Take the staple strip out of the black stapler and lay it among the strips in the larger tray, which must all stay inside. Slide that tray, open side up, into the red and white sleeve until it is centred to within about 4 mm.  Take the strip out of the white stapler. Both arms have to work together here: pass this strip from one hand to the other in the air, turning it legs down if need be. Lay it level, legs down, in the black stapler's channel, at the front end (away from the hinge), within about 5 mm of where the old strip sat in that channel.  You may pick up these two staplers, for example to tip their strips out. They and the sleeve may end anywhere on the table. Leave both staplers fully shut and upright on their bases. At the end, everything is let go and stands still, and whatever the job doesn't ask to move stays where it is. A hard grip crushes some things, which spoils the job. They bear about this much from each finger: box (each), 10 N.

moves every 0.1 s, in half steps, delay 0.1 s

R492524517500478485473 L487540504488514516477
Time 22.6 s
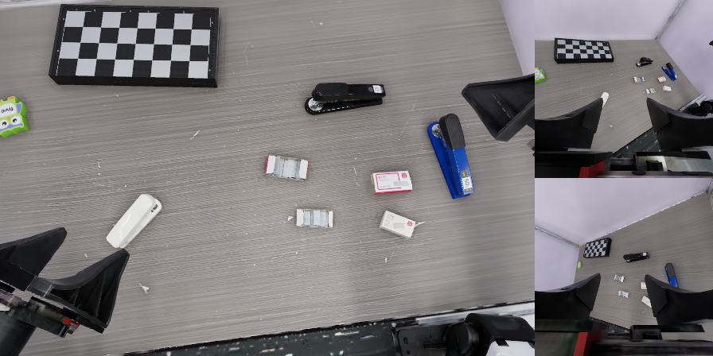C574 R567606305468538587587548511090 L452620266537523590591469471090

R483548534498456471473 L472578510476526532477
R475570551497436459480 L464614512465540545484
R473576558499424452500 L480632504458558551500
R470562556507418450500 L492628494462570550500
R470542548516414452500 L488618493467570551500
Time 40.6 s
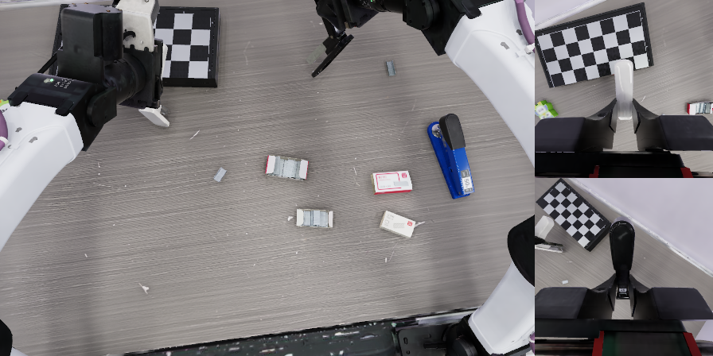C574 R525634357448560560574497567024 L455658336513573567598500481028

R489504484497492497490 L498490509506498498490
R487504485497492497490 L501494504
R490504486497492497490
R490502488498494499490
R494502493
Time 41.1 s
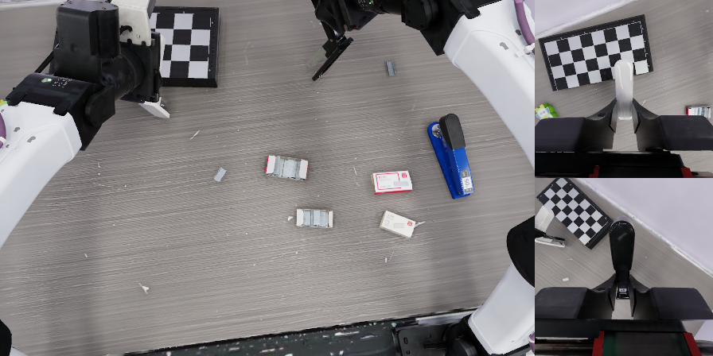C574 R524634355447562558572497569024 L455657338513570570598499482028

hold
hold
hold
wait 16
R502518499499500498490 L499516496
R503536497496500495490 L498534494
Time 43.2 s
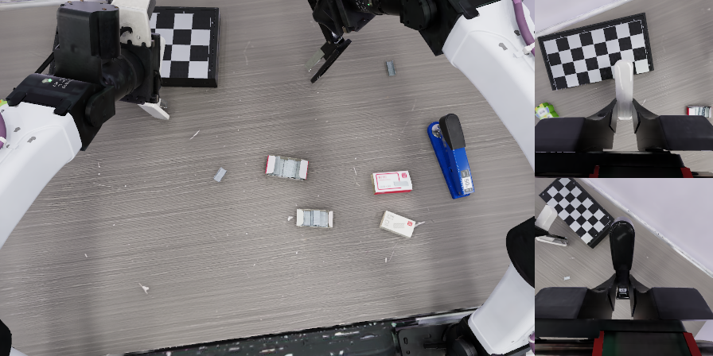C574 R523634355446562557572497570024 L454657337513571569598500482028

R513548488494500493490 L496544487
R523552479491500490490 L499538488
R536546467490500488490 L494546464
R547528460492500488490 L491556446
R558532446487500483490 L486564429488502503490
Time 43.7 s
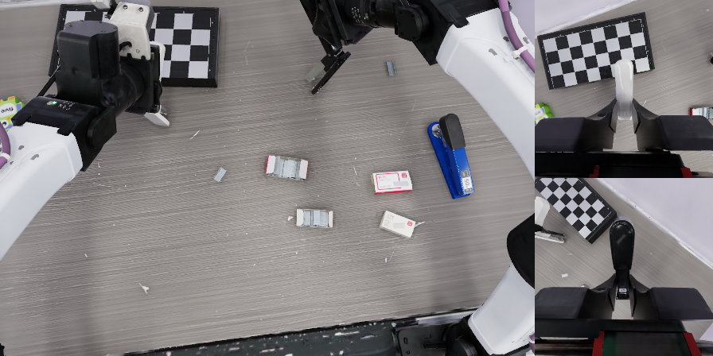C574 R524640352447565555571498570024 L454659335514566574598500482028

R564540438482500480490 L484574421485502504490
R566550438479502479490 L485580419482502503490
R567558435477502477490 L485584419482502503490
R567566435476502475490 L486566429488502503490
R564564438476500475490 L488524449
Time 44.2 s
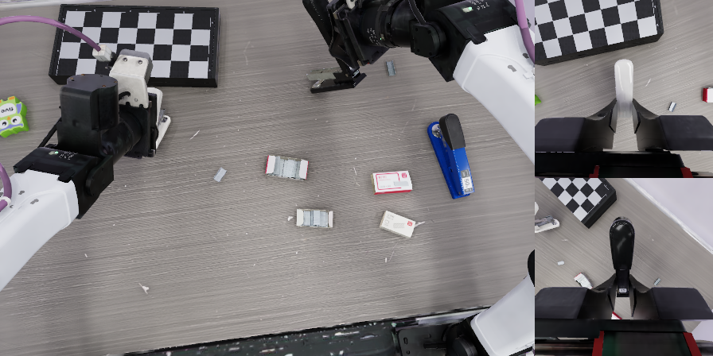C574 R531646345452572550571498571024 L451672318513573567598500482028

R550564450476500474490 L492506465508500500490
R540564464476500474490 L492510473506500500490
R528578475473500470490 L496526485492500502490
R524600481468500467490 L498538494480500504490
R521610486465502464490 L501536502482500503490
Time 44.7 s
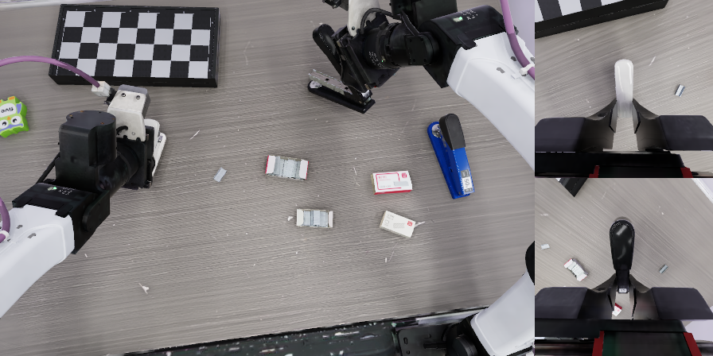C574 R538658339461583541571499570024 L449677308512575565598500482028

R515604481465500464490 L501536504486500502490
R511574480475498472490 L501526504492500502490
R511552480484498480490 L500514506
R513530480490498486490 L500512506
R512520484493498490490 L500512508
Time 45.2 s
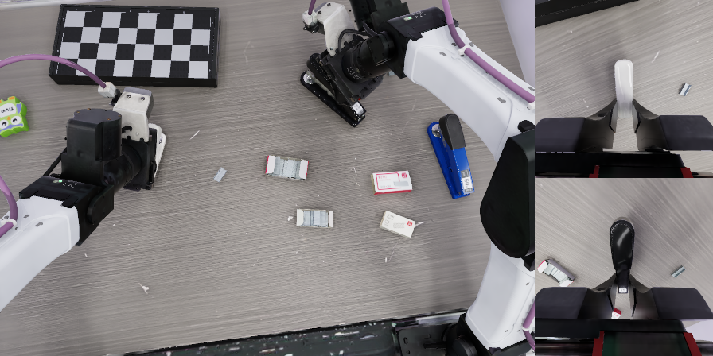C574 R539675339474592528571499570023 L449680308511579561598500482028

R512518484493498490490 L500512508
R512518482493498491490 L500512506
R510516483493498491490 L500512506
R510516483493498491490 L501512502
R509516481492498492490 L499510498
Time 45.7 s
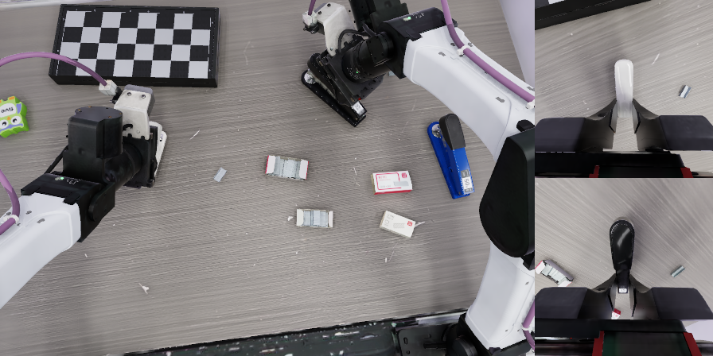C574 R539675340475592528572498570023 L449680309511578561598500482028

R509516481492498492490 L498510494
R509516481492498492490 L498510492
R509514481492498494490 L500508492
R508510483493498496490 L498506492
R504506486493498498490 L498506492
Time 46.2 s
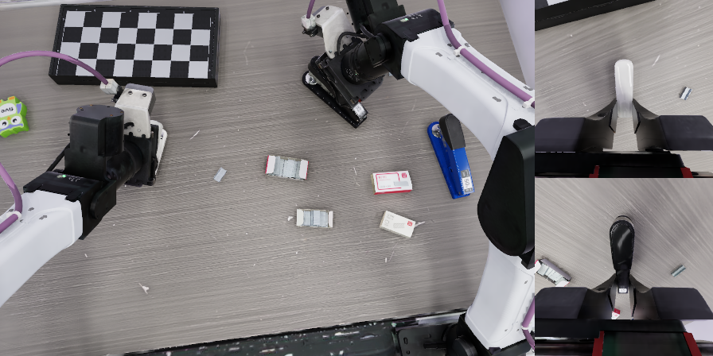C574 R540676339477593527571497570023 L449681310511578561598500482028

R503504489 L498506492
R502502493 L498506492
L498506492
L498506492
L500506492
L498506492
L498506492
L498506492
L498504492
L500504492
L498504494
L498504494
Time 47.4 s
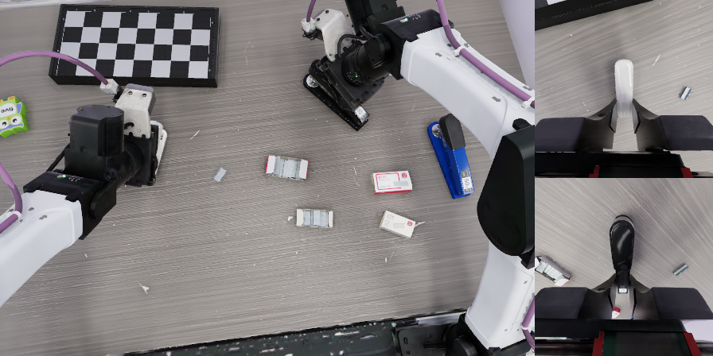C574 R540677338477594526570498571023 L449681309511579561598500482028

L498504494
L499502496
L499502496
hold
hold
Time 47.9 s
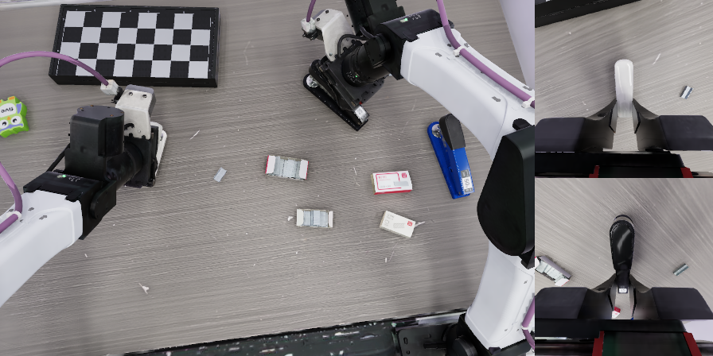C574 R540677338477594525570498571023 L449681309511579560598500482028

hold
hold
R501500502502502499524 L500502500500502500522
R501500502502502499524 L500502500500502500522
R501500502502502499522 L500500500500500500521
R500500506 L504484520510500497500
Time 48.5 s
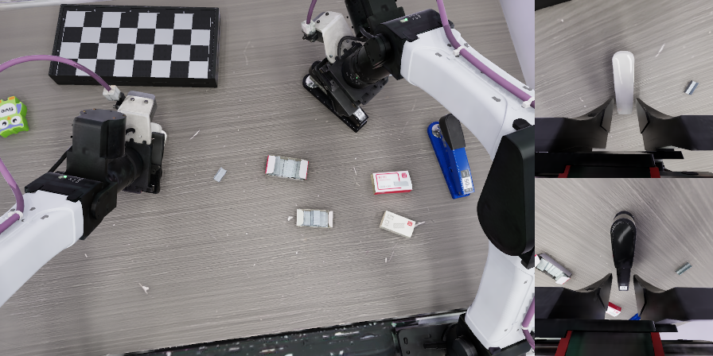C574 R540677336478595524570499571045 L448684305510583555598500482048

R498500507 L507474531515500496500
R498500507 L507472533515500496500
R498496509 L507474531516500498500
R497476511 L506454529514500498500
R498456509 L505436524512500497500
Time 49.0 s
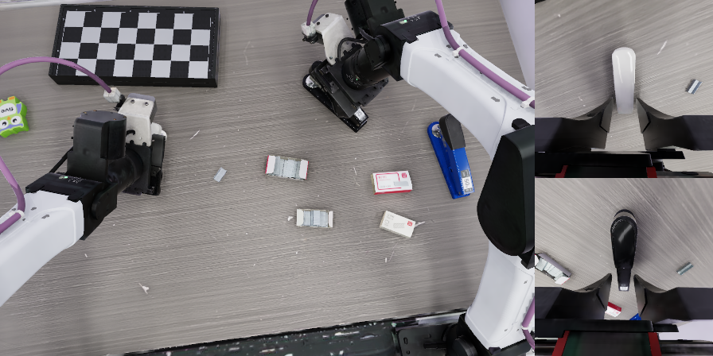C574 R540678336478595523570499571046 L448684306510583555598500482049

R498436507 L505420517510500497500
R498418507 L503410512508500498500
R514412519504512501485 L515418502500500500460
R531414522502522499484 L529430494492500502460
R569430539500546500489 L579452486480498504470
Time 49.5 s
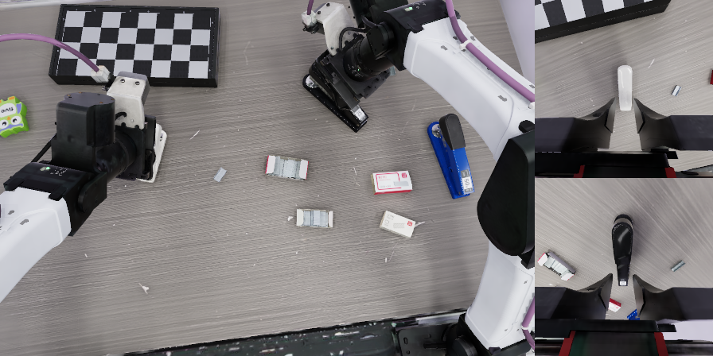C574 R540671338478595524571499571037 L449671310511579561598500482024

R600448553498568499500 L627468479472498504500
R628488564495582497500 L655494475466494503500
R637524567493590496500 L653526467458490506500
R615562555490580494500 L637546461455484509500
R590576547491568496500 L631546463455482511500
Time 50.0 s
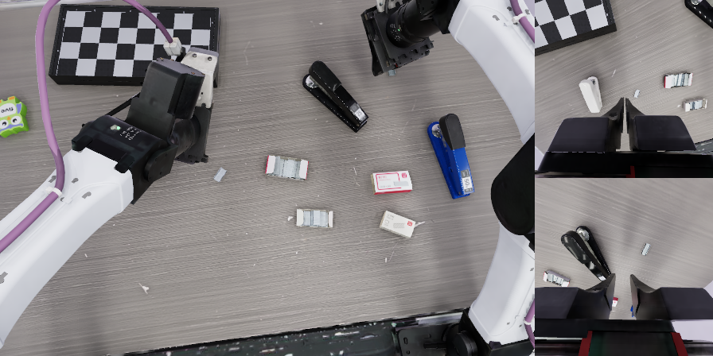C574 R558666348488594531592499539031 L477665312513584552597499477006

R552560537495546497500 L636538466457482510500
R526538540504528499500 L638534465460484511500
R508514537508516500500 L618538462462484513500
R503504534510510499500 L594546457463486515500
R504498530510508497500 L542552457469488515500
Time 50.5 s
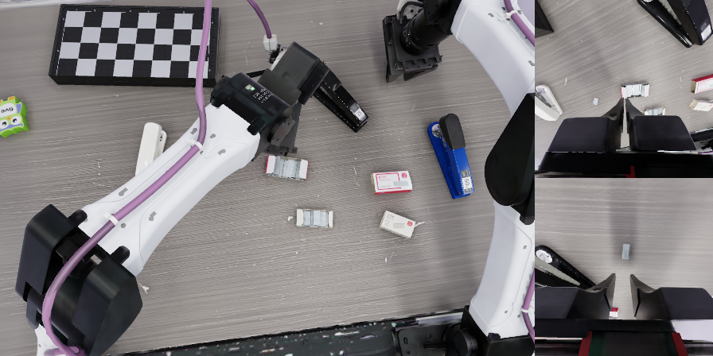C574 R566678351495596526598500517031 L508671312511593536598496480006

R507496525508506498500 L506552461477488513500
R506496521506506498500 L483542463482490511500
R505494519506506498500 L487530470488494508500
R505494519506506498500 L487526477490494507500
R505494519506504498500 L490522478491496507500
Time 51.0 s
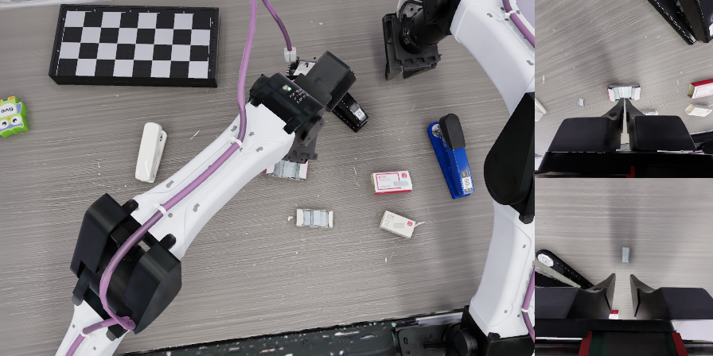C574 R566679353496596528599500516031 L513677309506595529599498484006

R506496515503504497500 L490518480491496505500
R505498509 L492518479491496505500
R505500503 L493516481493496504500
R503500497 L495516481493496504500
R503500495 L493514483493496504500
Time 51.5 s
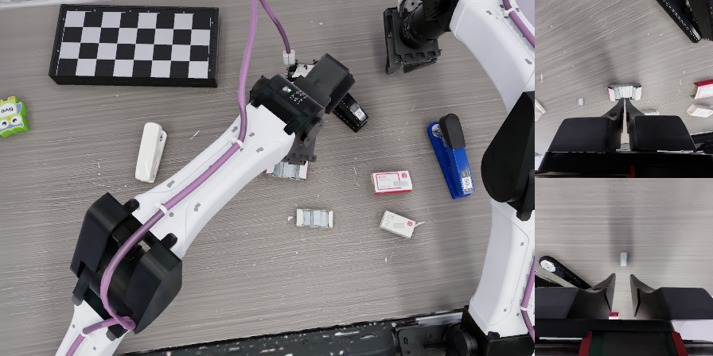C574 R567678355497595530599498515031 L512678309505596528599499484006

R501500496 L495508491495498504500
R501500496 L494504493
R501500496 L496504493
L497502497
hold
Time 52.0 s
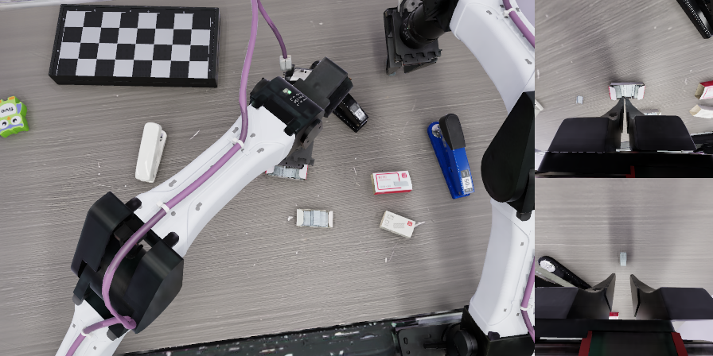C574 R567678355497595530599498515031 L511679307503597526599500486006

hold
L503498503
L503496503
L505494505
L505494503
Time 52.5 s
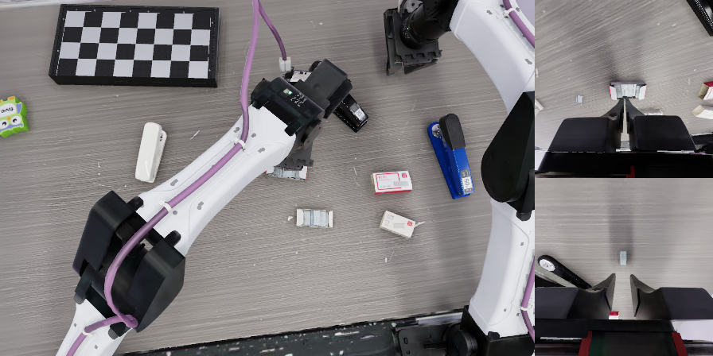C574 R567678355497596529599498515031 L511680307503597525599501486006

L503494503
hold
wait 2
R497506513502502501500 L505506503
R496510524 L505512505
R496514530502504499500 L508518506
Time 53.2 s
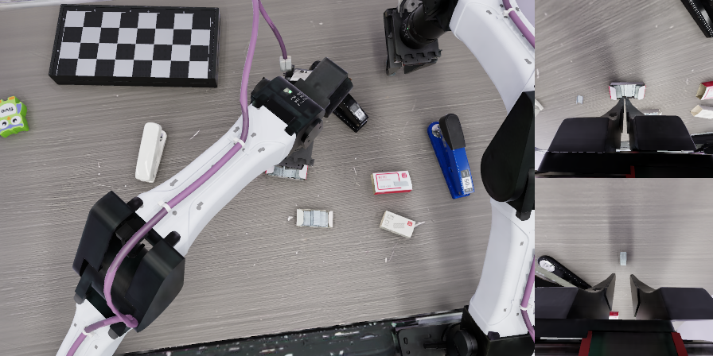C574 R567678356497595530599498514031 L511679307503597525599501486006

R498512521 L508516506
R501512510 L508516506
R503512503 L508512508
R502512506 L508510508505500496500
R500514506 L506514507
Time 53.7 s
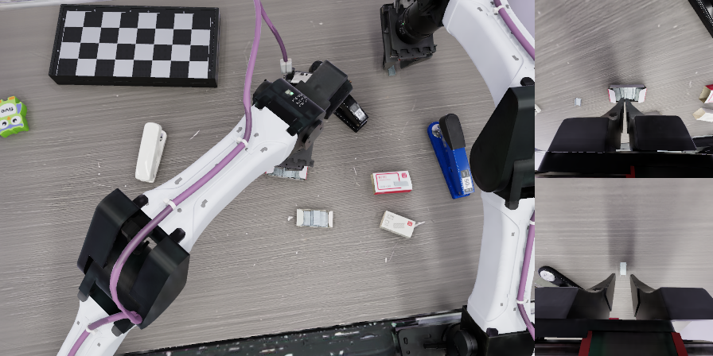C574 R566681360497595530599498514031 L511682307503597525599501486006

R502516506 L505518503
R502516506 L500520500
R502510508 L499518498
R500506508 L499516498
R500502508 L497514497
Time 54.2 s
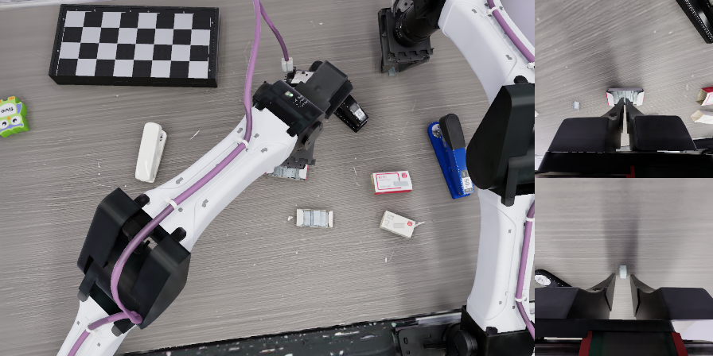C574 R566684359498596529599498514031 L512682308504596527599500486006

R501498510 L497516497
R501498510 L496514495
R501498510 L496514495
R500498508 L496512495
R500498506 L499506498
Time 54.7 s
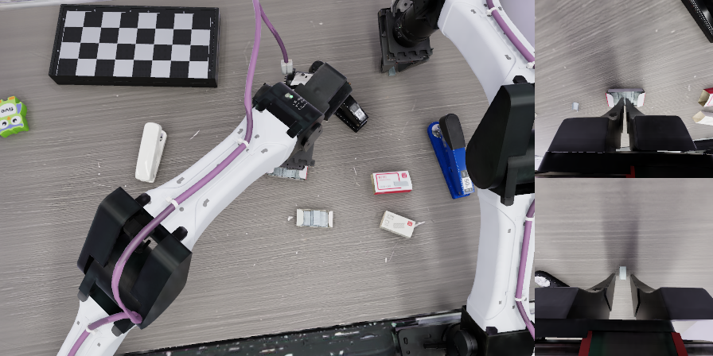C574 R566684360498596529599498513031 L512684308504596526599500486006

hold
hold
hold
hold
hold
R501500498500500500478
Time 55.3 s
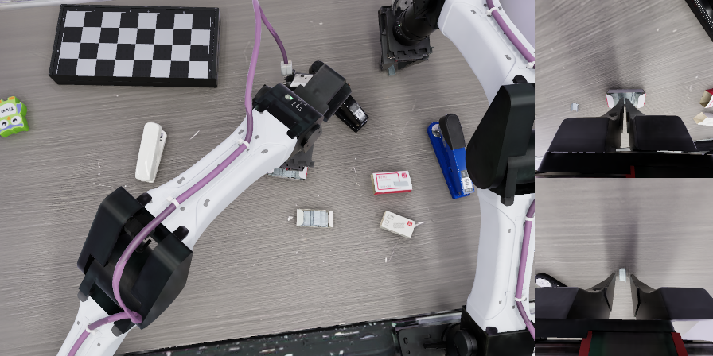C574 R566684361498595531599498513031 L512684308504596526599500486006

R499500498500500500477
R499500498498500501484
R499500496
R501500496
hold
hold
R499500496
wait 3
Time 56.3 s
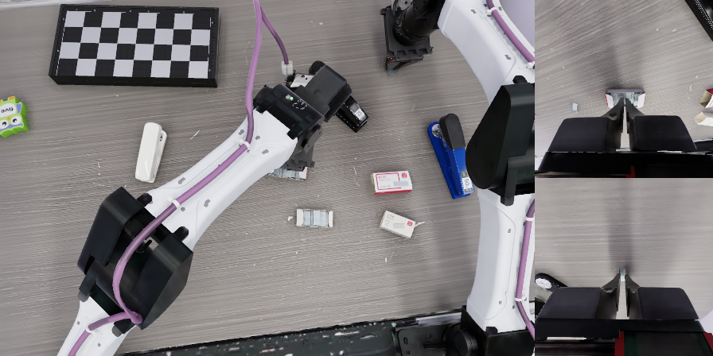C574 R566684361498595531599498512011 L512684308504596526599500486006

hold
hold
hold
hold
hold
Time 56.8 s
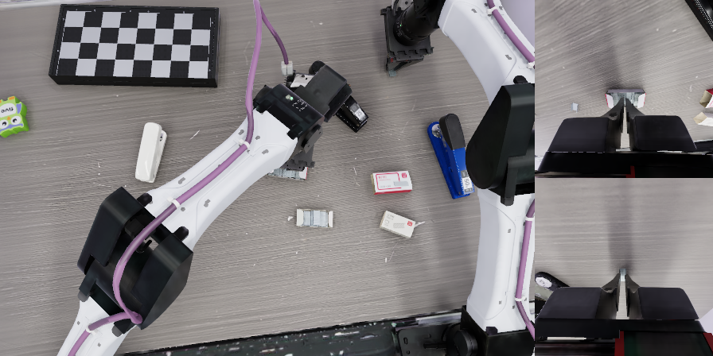C574 R566684360498595530599498512011 L512684308504596526599500486006

hold
hold
hold
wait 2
L500500500500500500517
L500500500500500500517
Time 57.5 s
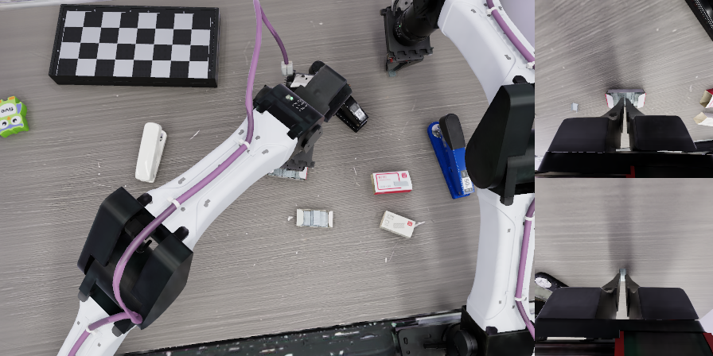C574 R566684360498595530599498512011 L512684308504596526599500486008

L500500500500500500513
hold
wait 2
R501486502
R501472502
R500460500 L500480500
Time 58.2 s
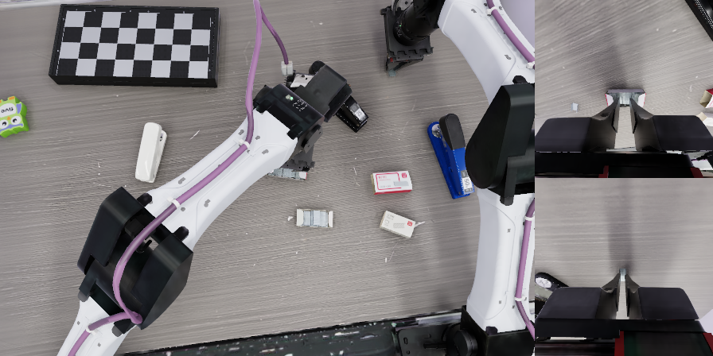C574 R566683361498595530599498512011 L512684308504596526599500486022

R500456492 L500458500
R475448461496504499500 L498438499
R452436433496506499500 L498426501
R423418405496510499500 L474436489506522492539
R401390393500512500500 L450442479513544486539
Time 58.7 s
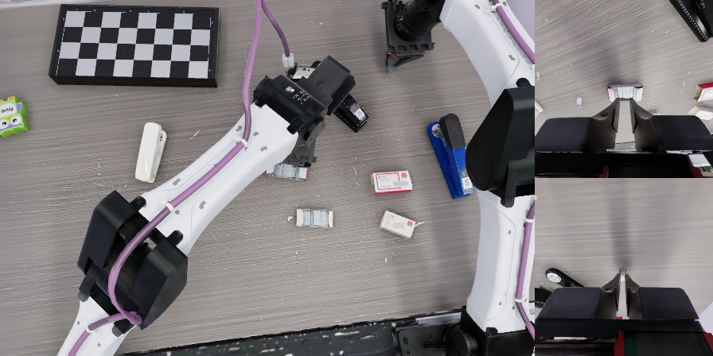C574 R563679358498596529599499510011 L512679308503596526599500486028

R390380390506514500500 L427446471521568479528
R393392385506518500500 L435428489534582465500
R403438376501522498500 L445422511541590455500
R409476376499524496500 L452430514545594452500
R410510374496526495500 L456442506543600455500
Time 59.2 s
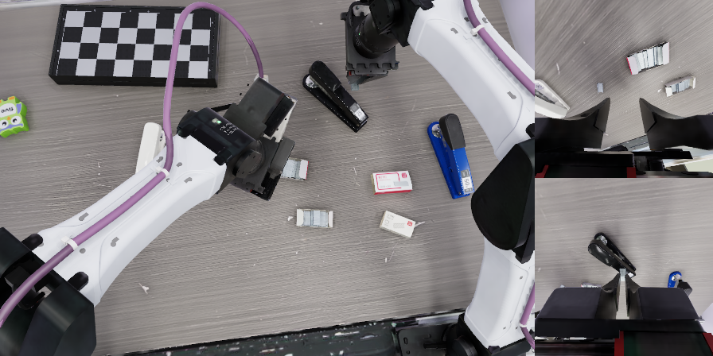C574 R540663339498595531600500506011 L493675298519595526588495453061

R408520379501526496500 L455450496542602457500
R404518388506528498500 L456448492542604457500
R401512393510528499500 L453446486544606456500
R415510412513526501500 L450448479544606456500
R431514426513526501500 L448450471542608459500
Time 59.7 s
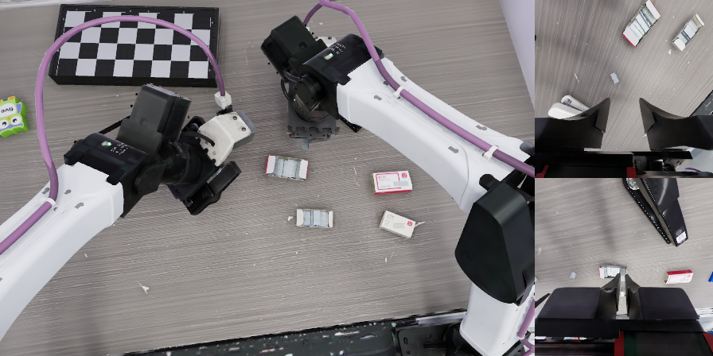C574 R518670314503597526600498497011 L478670296549584522553491416061

R468524459511522501500 L475458472532584466500
R496532487510518499500 L502468470522560473500
R513522503508512498500 L522470475515538479500
R518512505507508496500 L528472480509526481500
R518504505507504494500 L523474485508518483500
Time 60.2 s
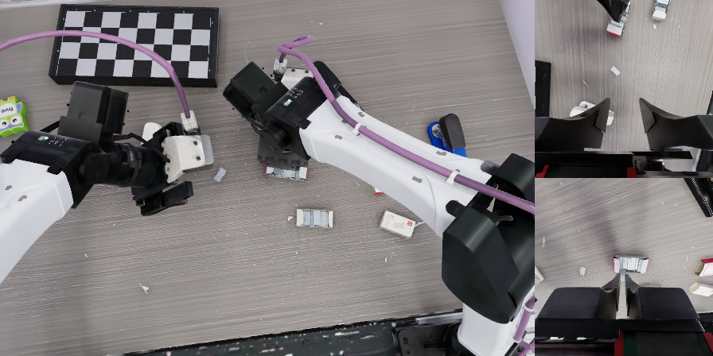C574 R509675306503596528599500489011 L470668294564576512520498402061

R521504502504504493500 L521474486506514484500
R522506498502504491500 L518478489504510486500
R524506497502502491500 L514484490501506489500
R522504496502502493500 L508494492498502494500
R518502497 L505502495
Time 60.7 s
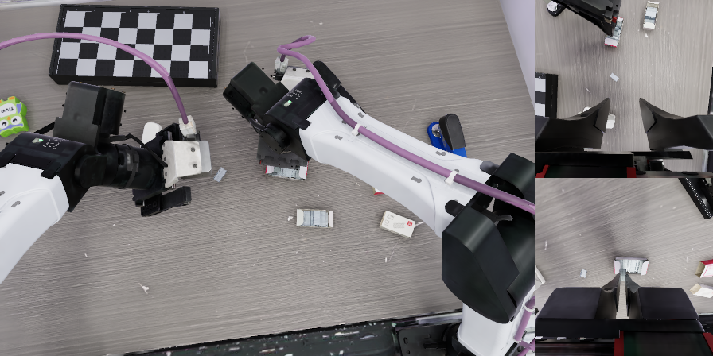C574 R509676307504595530599499488011 L473664293569571510513501401061

R509494502 L501504496
R502486506
R497486505
R497486503
R496488501
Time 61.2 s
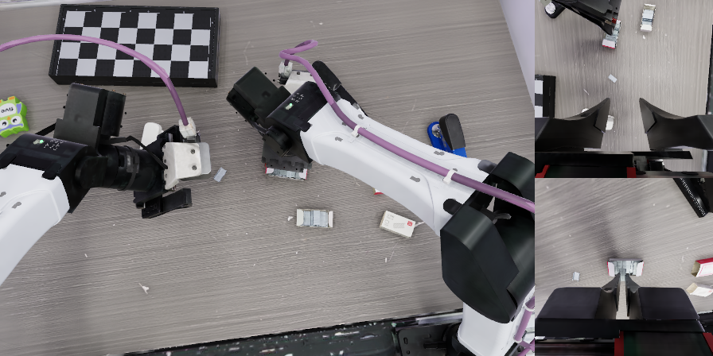C574 R512677307507595530599497487011 L473664292570571509513500401061

R496492501
hold
hold
hold
hold
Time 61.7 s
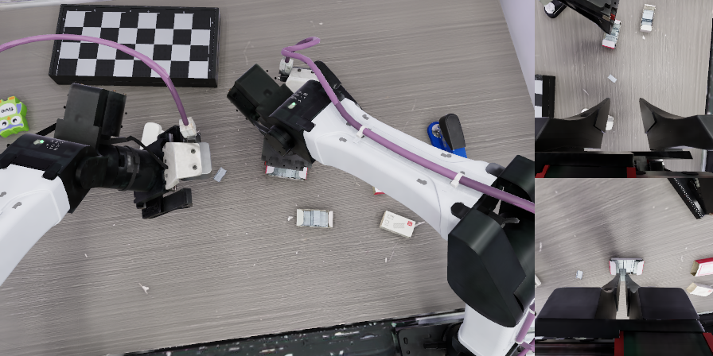C574 R511675307506595531599498487011 L473664292570571509513500401061

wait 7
R500512500
R501520502
R501526504
R503530503
R505534503
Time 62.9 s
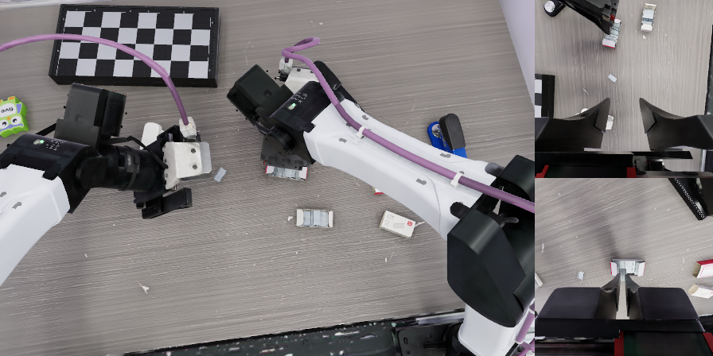C574 R511676308505595532599500487011 L473664292570571509514500401061

R506536500
R506540498495500495500
R507542496495500495500
R507538496495500495500
R507534496495500495500
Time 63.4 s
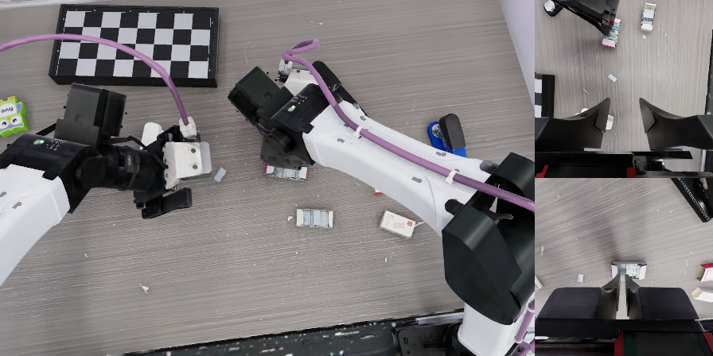C574 R510678308504594533599500487011 L473664292570571509514500401061

R505528496495500495500
R505526496495500495500
R507526496495500495500
R505524496495500497500
R505520496
